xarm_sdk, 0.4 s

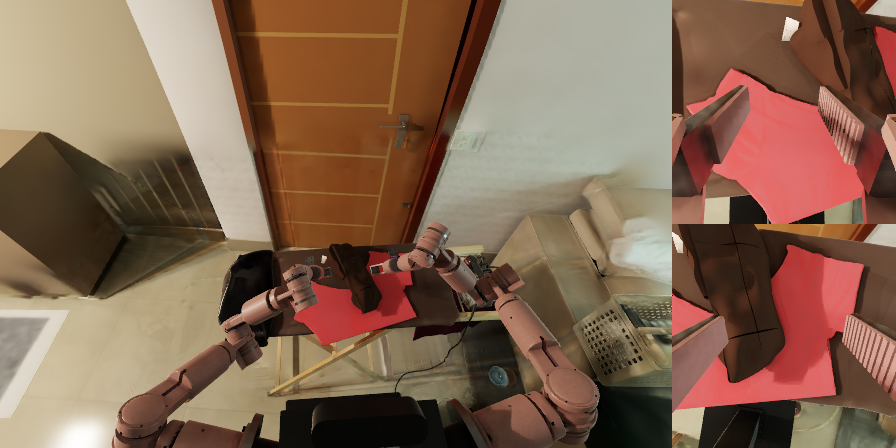R 479 -160 201, 45 7 -89, 15 -99 -1, 81. L 494 83 163, 47 -14 -87, -1 -99 15, 52. Camera -58 46 1129, 62 -4 -78, -7 -100 -1
right.set_servo_cartesian([478.5, -159.6, 200.6, -179.4, -27.2, 8.1])
right.set_gripper_position(841)
left.set_servo_cartesian([493.5, 83.0, 162.8, 170.2, -28.0, 4.1])
left.set_gripper_position(546)

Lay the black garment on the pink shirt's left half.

right.set_servo_cartesian([486.8, -75.6, 201.0, -179.7, -25.5, 7.9])
right.set_gripper_position(849)
left.set_servo_cartesian([490.2, 190.3, 164.3, 175.8, -24.9, 1.4])
left.set_gripper_position(725)
